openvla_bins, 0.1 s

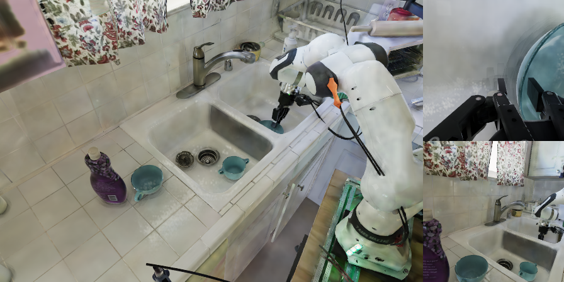R 318 -82 1344, -27 86 43, -63 17 -76, 31. Camera 761, 0 -68 -73

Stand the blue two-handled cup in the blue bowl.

128 118 116 128 128 128 86
